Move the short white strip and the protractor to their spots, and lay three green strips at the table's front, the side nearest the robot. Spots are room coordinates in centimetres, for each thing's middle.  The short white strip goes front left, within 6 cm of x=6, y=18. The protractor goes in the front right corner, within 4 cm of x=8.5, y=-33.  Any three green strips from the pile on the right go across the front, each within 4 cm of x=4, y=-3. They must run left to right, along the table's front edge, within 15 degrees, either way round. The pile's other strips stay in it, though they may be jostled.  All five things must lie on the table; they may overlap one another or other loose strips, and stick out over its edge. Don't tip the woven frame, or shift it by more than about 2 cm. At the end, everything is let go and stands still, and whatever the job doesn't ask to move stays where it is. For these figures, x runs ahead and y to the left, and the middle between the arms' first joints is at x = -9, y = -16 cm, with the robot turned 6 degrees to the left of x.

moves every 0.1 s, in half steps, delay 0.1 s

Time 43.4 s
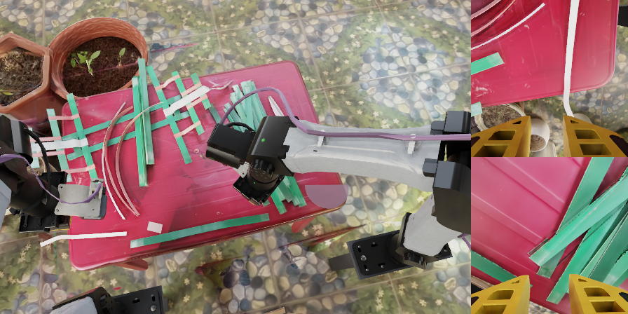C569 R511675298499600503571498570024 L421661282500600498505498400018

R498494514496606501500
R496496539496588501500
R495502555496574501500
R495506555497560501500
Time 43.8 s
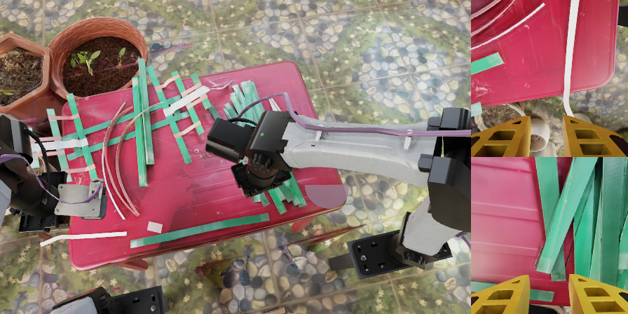C569 R511675302499600502596500530024 L421661282500600498505498400019

R495504536497544501500
R490506524499530502500
R485508520501522504500
R485510520501516504500
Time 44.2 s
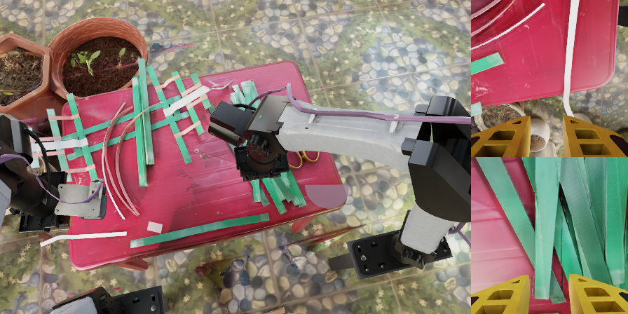C569 R512678308501600501600499510024 L421661282500600498505498400019

R484508518501514504500
R486508512501510504500
R485508508501508504500
R487510506501508504500
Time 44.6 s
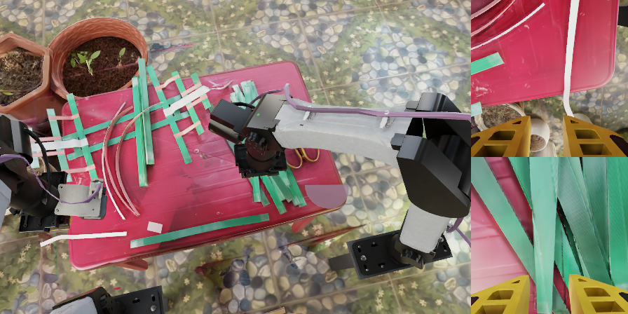C569 R512680310500600501600500506024 L421661282500600498505498400019

R490510505501508503500
R493512502499508502500
R497514501500506500500
R498512499498506499500
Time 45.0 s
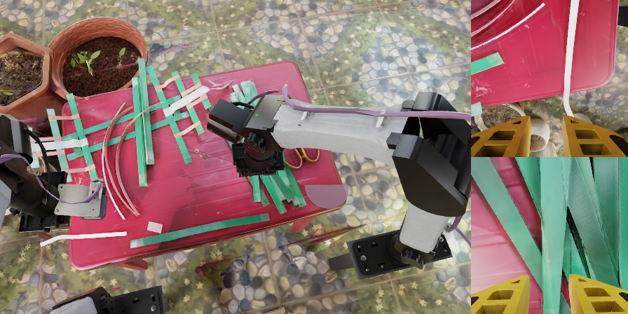C569 R510681311499600502600501506024 L421661282500600498505498400019

R501510498498506499500
R503508497498506499500
R503506497498506499500
R503504497499506497500
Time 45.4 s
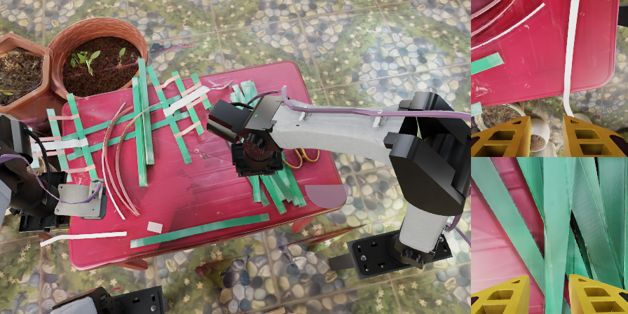C569 R510682311498600502600502506024 L421661282500600498505498400019

R503504497498506499500
R503504497
R503504499
R501502498
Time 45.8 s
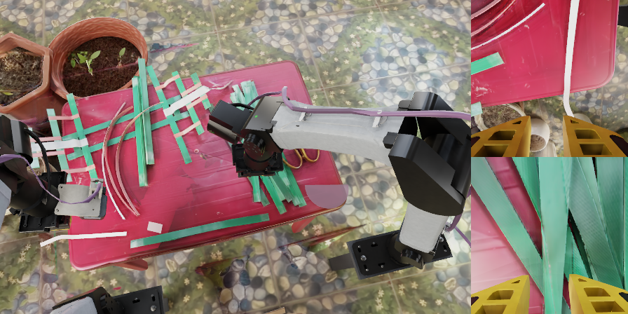C569 R510682311498600501600501504024 L421661282500600498505498400019

hold
hold
R501506498499500497500
R503512499497500495500
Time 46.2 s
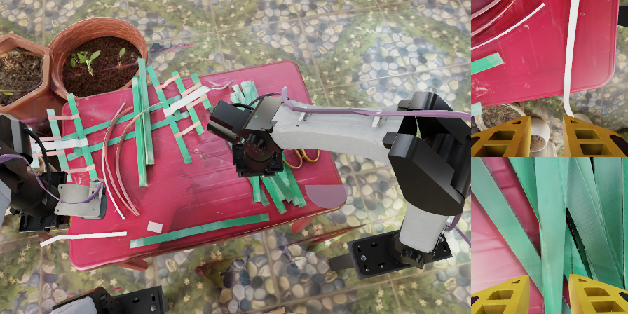C569 R510683311499600501600501503024 L421661282500600498505498400019

R503514497
R503512497497498495500
R503510499497498495500
R503512497
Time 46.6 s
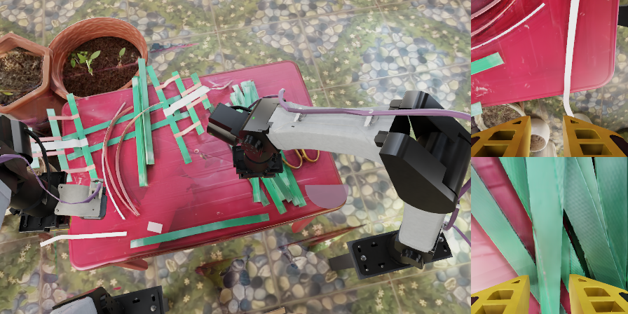C569 R511685311501600500600499503024 L421661282500600498505498400019

R505516497498498493500
R500500500500500500500
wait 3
R503506499499500497500
R503512499
R505516497497500495500
R505516497497500495485
R505516497497500495485
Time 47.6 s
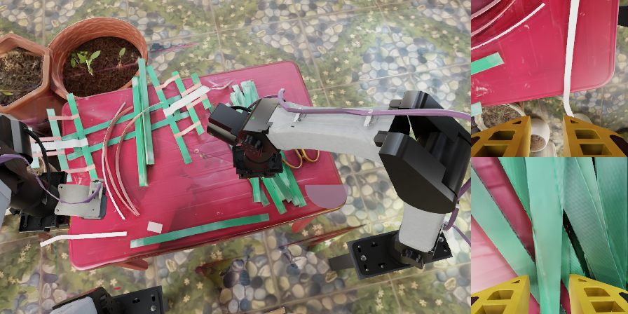C569 R511685311501600500600499502020 L421661282500600498505498400019

R501516498497498495492
R499516497499498497494
R499516497499498497494
R499516497499498497494
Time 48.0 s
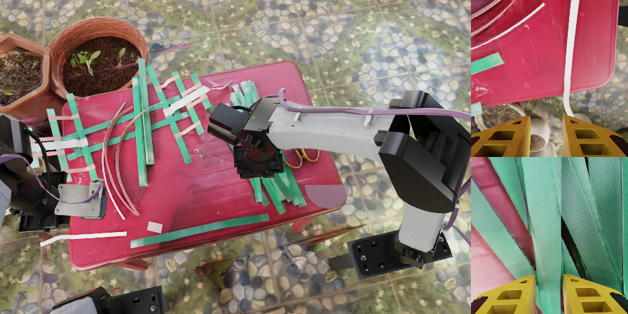C569 R512685311502600499600498502015 L421661282500600498505498400019

R499516497
R499516497
R499516497
R499516497
R499516497
R499516497
R499516497
R499516497
R499490497
R499466497
R499438496
R500414494
R505408470
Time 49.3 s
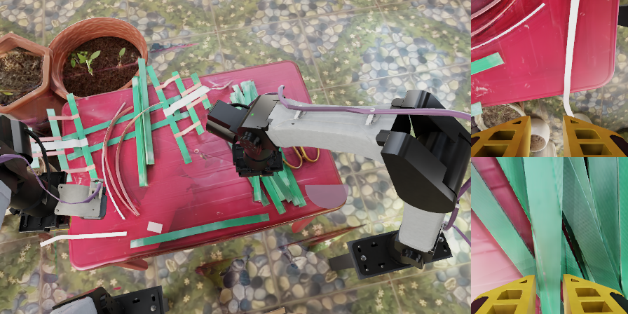C569 R511682311502600499600498502015 L421661282500600498505498400019

R511408447
R514414425499494497490
R508422410500490500490
R500436410499474502490
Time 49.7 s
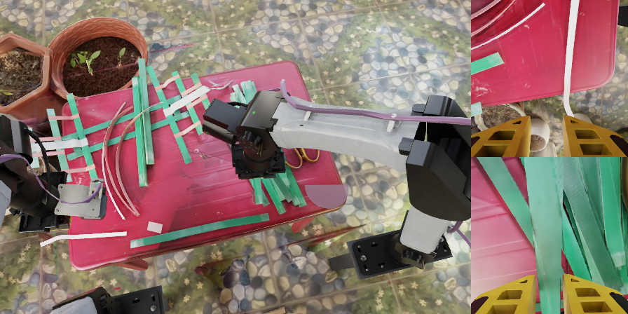C569 R511674305503600499600497503015 L421661282500600498505498400019

R496450415499462502490
R504466440500436500490
R509474465498410499490
R516474484498392499490
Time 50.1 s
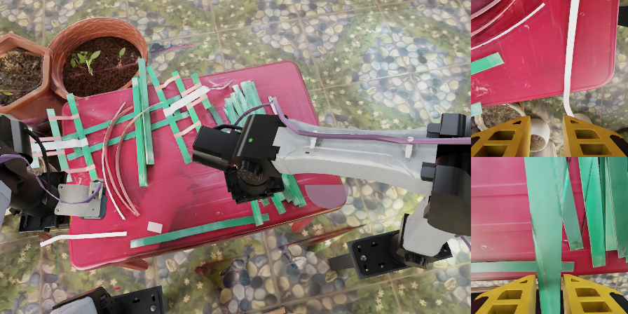C569 R508669294502600498597499522015 L421661282500600498505498400019

R516474488500378500490
R514474490499372502490
R513474492499370502490
R513474494499368502490
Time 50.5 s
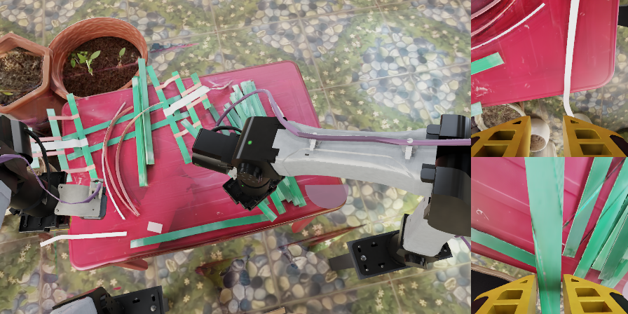C569 R508670293502600499573499568015 L421661282500600498505498400019

R513474492499366502490
R490482480499384502490
R467490466501402503490
R448500458501416503490
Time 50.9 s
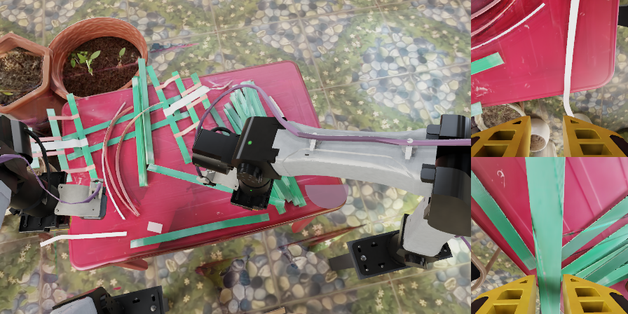C569 R507669292502600499527500596015 L421661282500600498505498400019

R436512456501424503490
R449530469501436503490
R461534483503450505490
R470532490501460509490
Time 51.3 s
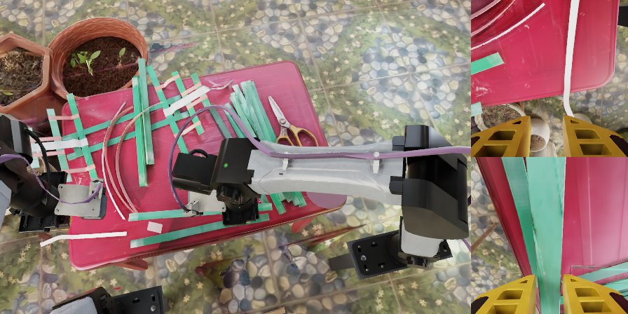C569 R501674286504600499494501600015 L421661282500600498505498400019

R477530493501472509490
R485530493503478505490
R488528492501484504490
R488520492501486504490
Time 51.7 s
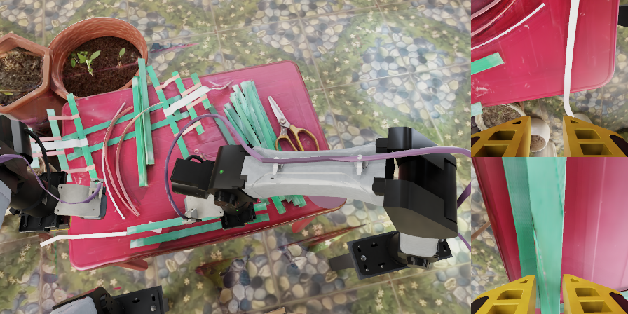C569 R499679286502600499485501599015 L421661282500600498505498400019

R490518493501488504490
R490516491501488503490
R492518491501490503490
R492516491501490503490
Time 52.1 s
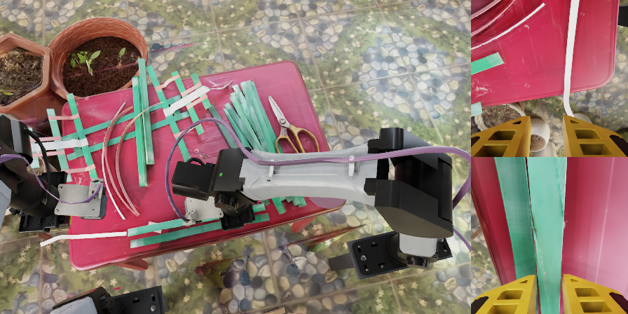C569 R498682286501600500484501599014 L421661282500600498505498400019

R495514490501490503490
R492508491501490503490
R492504491501490503490
R492502491501490503514
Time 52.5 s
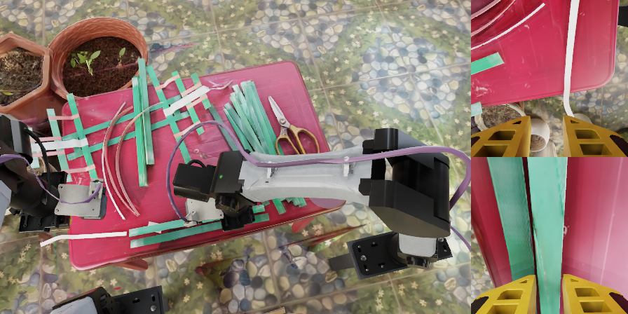C569 R498684286501600500484501599014 L421661282500600498505498400019

R495500490502490501510
R495500490502490501507
R497500491500490500500
R498500493500490500500
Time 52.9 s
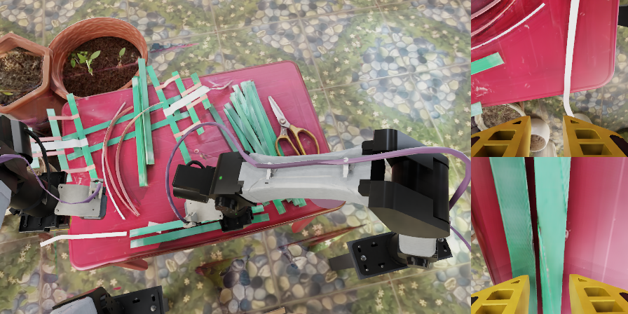C569 R498685286500600500483500599024 L421661282500600498505498400019

R499500497500494500500
hold
hold
hold
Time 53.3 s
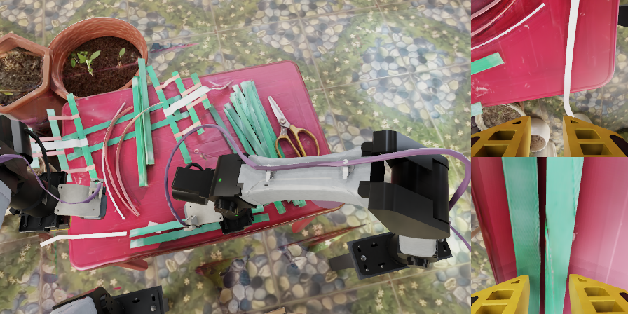C569 R497685285500600500480500598024 L421661282500600498505498400019

hold
R498486499
R498470499
R507446504502504501500
R517422507502508501500
R543422518502522501500
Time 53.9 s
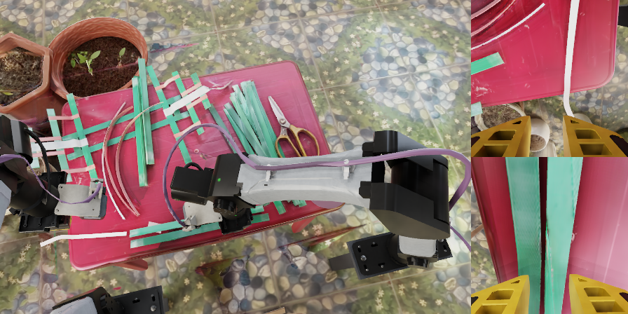C569 R497683285501600500479501598024 L421661282500600498505498400019

R562422528503538505500
R581438535503550505500
R596464541502558501500
R571480529500586500500
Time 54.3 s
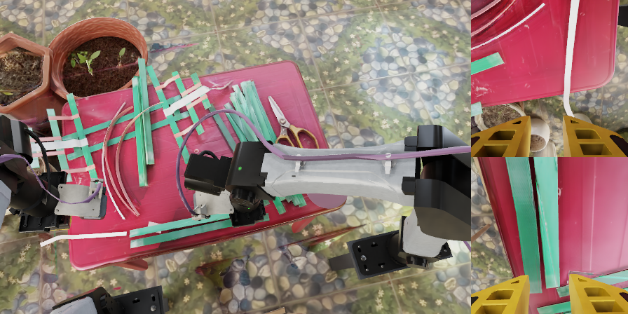C569 R505676288499600500492500600024 L421661282500600498505498400019

R539482517500610500500
R511480510501630503500
R506478508501642504500
R531480521503624505500
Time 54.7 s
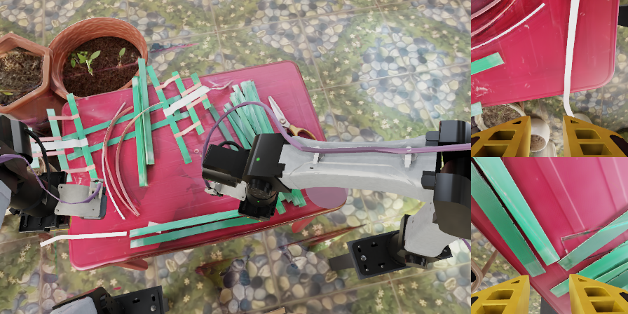C569 R511676290501600499537500593024 L421661282500600498505498400019

R557482531502602507500
R574486538504582508500
R565484540505568510500
R542486532507552511500
